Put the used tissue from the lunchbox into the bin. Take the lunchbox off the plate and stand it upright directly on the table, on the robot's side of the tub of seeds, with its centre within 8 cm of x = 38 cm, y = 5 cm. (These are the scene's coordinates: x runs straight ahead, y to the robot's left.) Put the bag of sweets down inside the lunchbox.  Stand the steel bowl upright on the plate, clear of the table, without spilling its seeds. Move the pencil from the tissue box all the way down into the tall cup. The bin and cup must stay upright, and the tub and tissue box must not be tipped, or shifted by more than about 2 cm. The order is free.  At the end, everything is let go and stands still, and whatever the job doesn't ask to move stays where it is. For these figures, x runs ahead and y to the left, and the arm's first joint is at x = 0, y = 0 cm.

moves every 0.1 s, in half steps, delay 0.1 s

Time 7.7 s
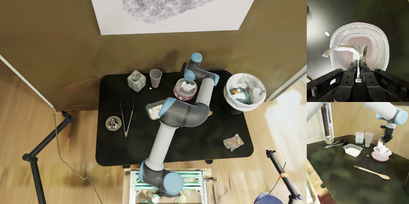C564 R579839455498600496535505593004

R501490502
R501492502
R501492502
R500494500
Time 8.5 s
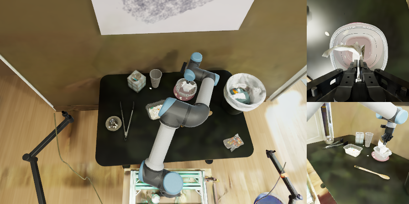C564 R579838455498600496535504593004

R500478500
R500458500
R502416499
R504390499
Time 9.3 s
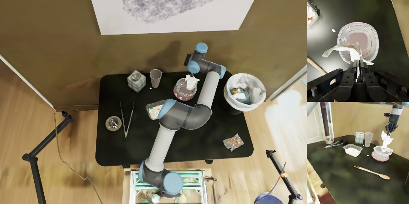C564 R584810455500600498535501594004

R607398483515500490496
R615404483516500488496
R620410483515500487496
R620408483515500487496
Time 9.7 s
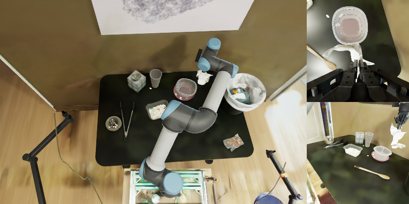C564 R602792452507600507535491593004

R619410481515500487496
R620408480518500487496
R620410480518500487496
R622410482516500488496
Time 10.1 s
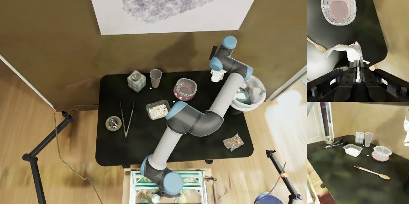C564 R627774448516597518534477591004

R623418477515500490496
R627426472512500490496
R629446459509500492496
R631458452508500493496
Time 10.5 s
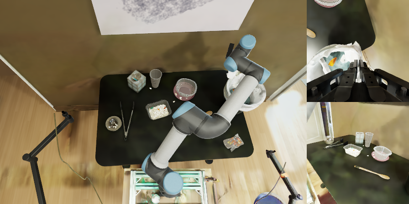C564 R646761444522594526532468589004

R629488438
R627506429498500501496
R609548424491500505496
R593576424487500509496
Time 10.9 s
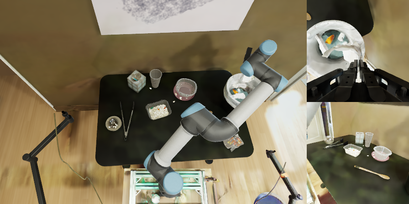C564 R669758432523593527532466589004

R559620446482500513496
R536638466482500516496
R511658488480500517496
R505660493480500517496
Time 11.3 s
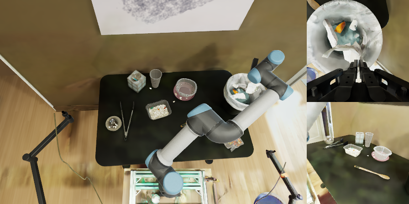C564 R679776423516597518534477591004

R502654499483500514496
R500646500486498515496
R497626500492498509496
R497610500495500504496
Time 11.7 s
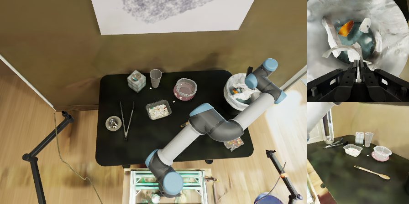C564 R680804422507599508535490593004

R497584500
R498566501
R497538503
R496524501
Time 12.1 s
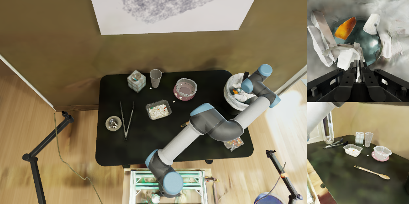C564 R680814422508599508535490593004

R496512501
R496512501
R496510501
R497508503
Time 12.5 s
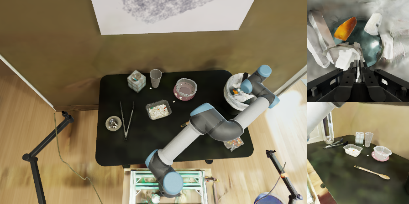C564 R680816422508599508535490593004

R498506501
R498504501
hold
hold
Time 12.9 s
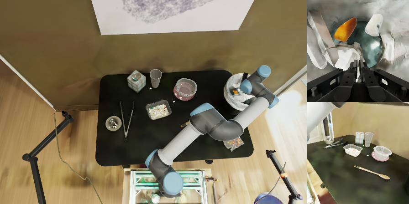C564 R679817422507599507535490593004

hold
hold
R500498500500500500536
R500498500500500500536
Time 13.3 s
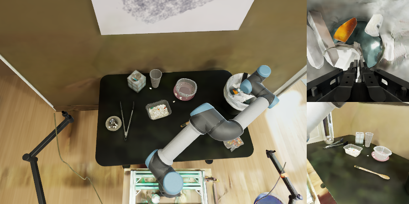C564 R679817422507599507535490593004

R500498500500500500536
R500498500500500500525
R500498500500500500513
hold
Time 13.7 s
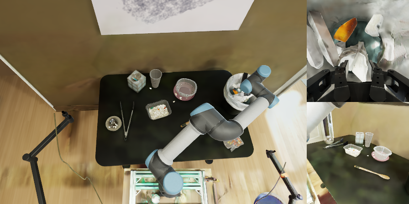C564 R679817422507599507535491593040

hold
hold
hold
hold
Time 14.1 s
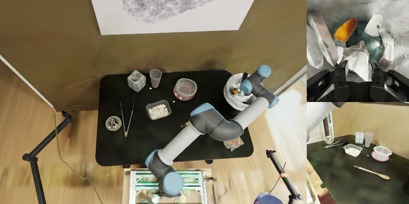C564 R679817422507599507535491593040

hold
R500480500
R500460500
R498420501
R496394501501502502500
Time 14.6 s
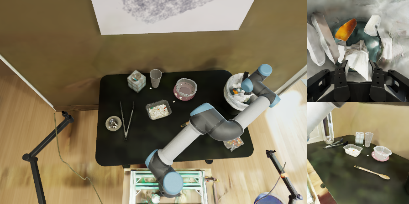C564 R679813422507600507535491593040

R461398513504522507500
R427422523503542513500
R391460534503562519500
R383478536501568520500
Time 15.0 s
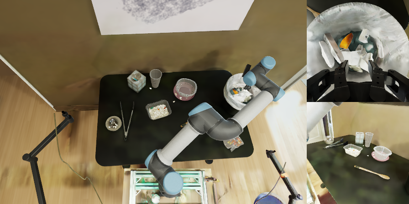C564 R671798425502600508551492586040

R374494538500572524500
R375494539497572524500
R374500538494572524500
R374504538493572522500
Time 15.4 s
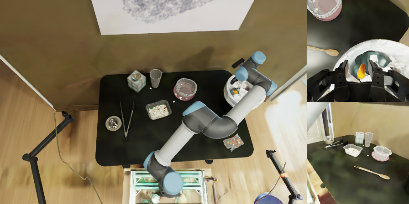C564 R649796432491599508583503555040

R377528535493568522500
R380548536491566523500
R392578531490560522500
R402590530490556519500
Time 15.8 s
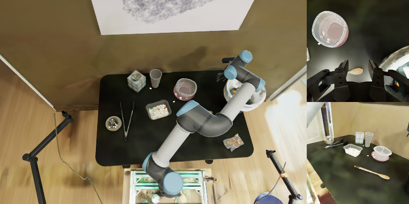C564 R625804440479597509598520510040

R413606525489548515500
R420610524491544514500
R435610520491536514500
R445606516492530512500
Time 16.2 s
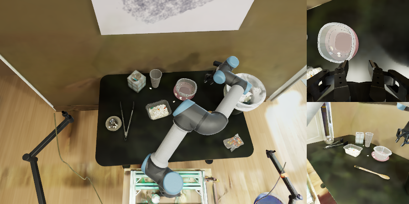C564 R612821444474596510595527484040

R461582510494520508500
R470562505495514504500
R486532502497506503500
R493518498
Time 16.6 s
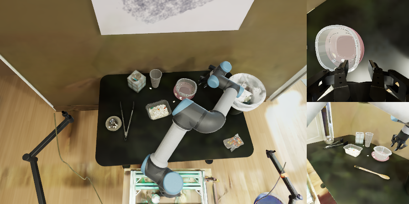C564 R605834446471595510591531471040

R499508498
R500506497
R500504497
R500504497
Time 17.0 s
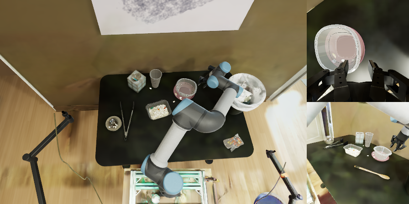C564 R604835446470595510590531471040

hold
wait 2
R497516503
R492532507500498500500
R486558512500496500500
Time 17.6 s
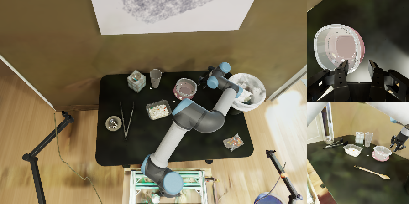C564 R604838447470595510590531471040

R479574516500494500500
R478576514500494500500
R478568511
R482554507
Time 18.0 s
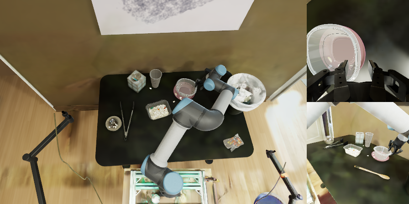C564 R601848449470595509591531474040

R483548504
R486538502
R486536502
R491522502500498500460
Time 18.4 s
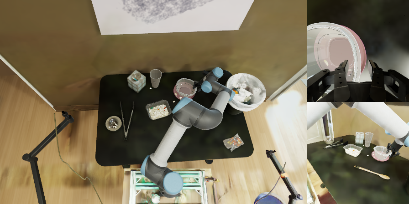C564 R599857450470595509591531474040

R493512501498498501460
R496504501498498501461
R496502501500500500475
R497502503500500500489
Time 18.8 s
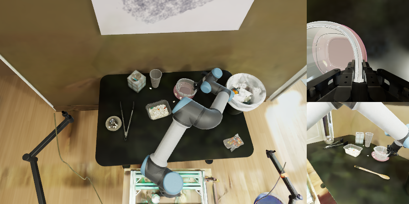C564 R598858450470595508591531475011

R497502500500500500489
R497502500500500500489
hold
hold
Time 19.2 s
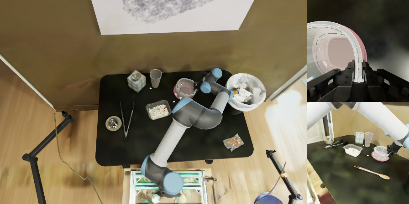C564 R598858450470595509591531475011

hold
hold
R497484500
R497468500
R497444500
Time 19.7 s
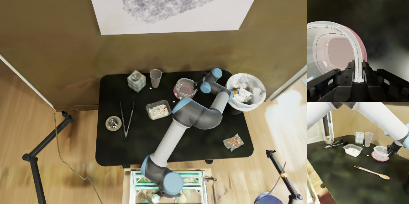C564 R598857450470595509591531474011

R498430501
R500432503
R501446504
R501468504
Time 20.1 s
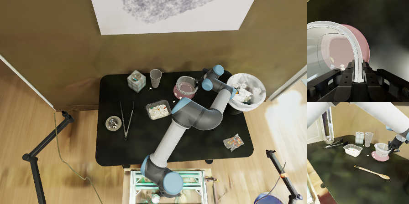C564 R598848449470595508591532474011

R501480504
R500488503
R500488503
R500490503
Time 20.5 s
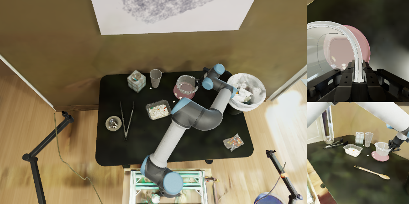C564 R598846450470595508591531474011

R501496502
hold
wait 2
R494496484
R488492465
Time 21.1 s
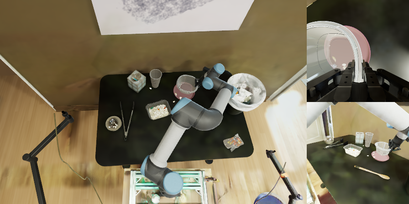C564 R598845450470595509591531474011

R474486427
R469482403
R458478375
R457474365
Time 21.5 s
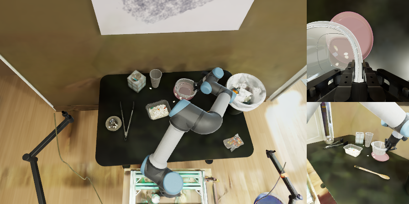C564 R593842437470595509592531475011

R453474358
R453474358
R452476359
R450478358
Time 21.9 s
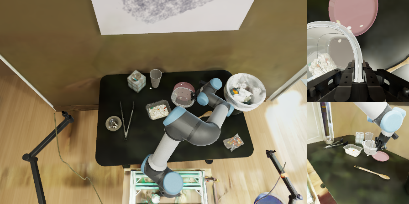C564 R584837412470595509592531475011

R446484359
R442488360
R434498364
R431504366
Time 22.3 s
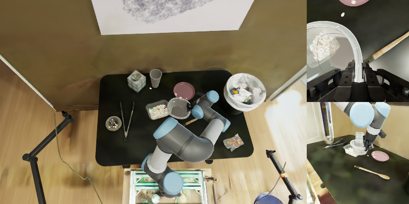C564 R574833387470595509592531475011

R421518373
R413526379
R404546393
R402558402
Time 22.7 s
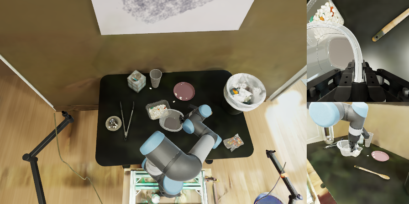C564 R559836365470595509592531475011

R424582431
R447596454
R476588481
R485568489
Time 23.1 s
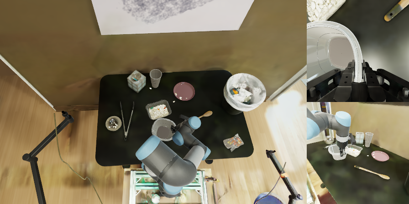C564 R547850353471595509592531475011

R495544497
R495538494
R496522495
R496512495
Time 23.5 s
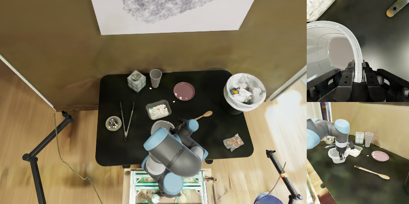C564 R546858353471595509592531475011

R495504497
R496504498
R497504497
R497504497
R497502497
hold
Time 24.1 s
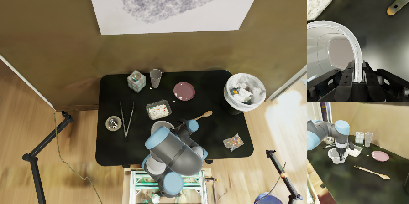C564 R546859352470595509592531475011

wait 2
R500500500500500500525
R500500500500500500525
R500500500500500500525
R500500500500500500517
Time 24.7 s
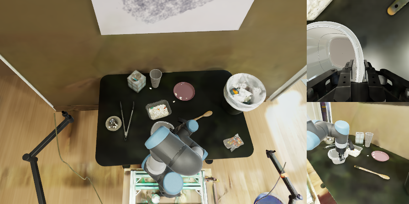C564 R546859352470595509592531475025

R500500500500500500505
hold
hold
R506478498
R515456495
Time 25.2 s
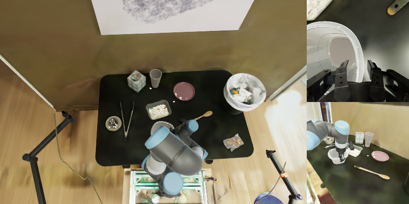C564 R546858352470595509592531475036

R536428493497502500540
R555416490497504500540
R598438481492514499540
R628472474489522499537
